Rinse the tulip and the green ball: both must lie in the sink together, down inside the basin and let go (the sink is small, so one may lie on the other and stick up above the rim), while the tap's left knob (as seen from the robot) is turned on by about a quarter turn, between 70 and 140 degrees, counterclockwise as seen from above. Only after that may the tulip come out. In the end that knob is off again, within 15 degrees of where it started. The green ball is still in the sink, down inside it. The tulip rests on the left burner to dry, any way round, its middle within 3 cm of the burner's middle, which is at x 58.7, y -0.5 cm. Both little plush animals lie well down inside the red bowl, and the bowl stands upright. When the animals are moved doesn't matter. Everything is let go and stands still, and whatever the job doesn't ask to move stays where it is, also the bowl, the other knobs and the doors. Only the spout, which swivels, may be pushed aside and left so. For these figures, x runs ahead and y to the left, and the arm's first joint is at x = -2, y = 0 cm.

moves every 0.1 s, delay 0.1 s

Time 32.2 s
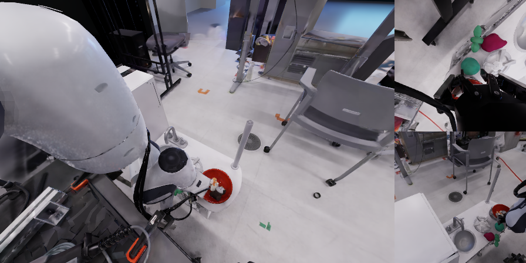C550 R485659301506599510473492596054e450496266

R498497498
R498497498
R498497498
R498497498
R498497498
R498497498
R499497499
R499498499
hold
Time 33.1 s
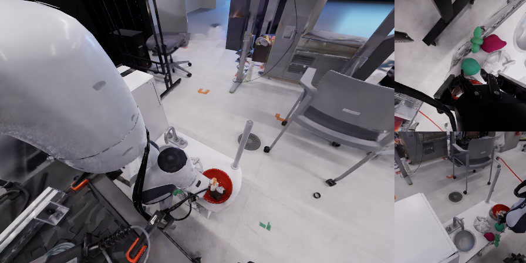C550 R484658300506599510473492596054e450495266

hold
hold
hold
hold
R500501500500500501533
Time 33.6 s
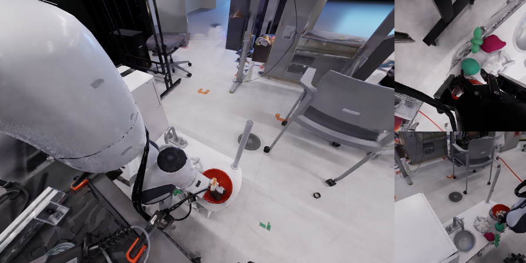C550 R484658300505599509473492596054e450495266

R500501500500500501533
R501500500500500500530
R501500500500500500520
R501500500500500500511
